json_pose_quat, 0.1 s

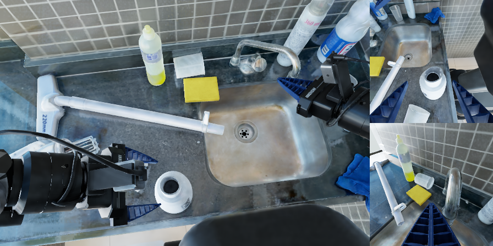R 429 -242 397, 71 55 -44, 61 -79 -1, 0. L 225 87 426, -1 -77 -64, -100 2 -2, 80. Camera 152 32 945, 34 -4 -94, -13 -99 0
{"right": {"position": [0.429, -0.242, 0.397], "rotation": [0.173, -0.803, -0.271, -0.502], "gripper": 0.000}, "left": {"position": [0.225, 0.087, 0.426], "rotation": [0.298, 0.630, -0.650, 0.302], "gripper": 0.080}}

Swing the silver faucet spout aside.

{"right": {"position": [0.454, -0.275, 0.398], "rotation": [0.141, -0.823, -0.227, -0.501]}, "left": {"position": [0.219, 0.075, 0.401], "rotation": [0.301, 0.630, -0.651, 0.297], "gripper": 0.075}}
